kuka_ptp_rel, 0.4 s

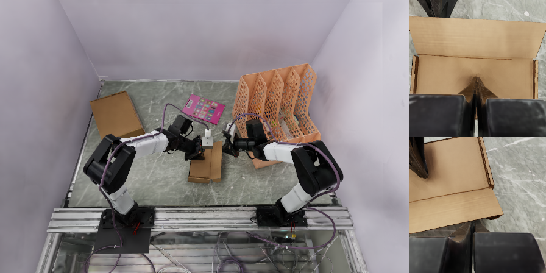R joints 22 93 36 15 -43 -30, 289 -74 54, 24 84 -48, 96 -28 -1, 0. L joints -35 96 53 -14 43 45, 239 12 69, -7 -79 -60, -100 7 3, 0. Camera -186 43 943, 52 -4 -85, -1 -100 4

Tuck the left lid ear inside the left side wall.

R: PTP_REL {A1 -0.42, A2 1.39, A3 1.42, A4 -0.33, A5 -0.37, A6 -0.44}
L: PTP_REL {A1 -0.05, A2 -0.07, A3 -0.06, A4 0.06, A5 -0.12, A6 0.00}
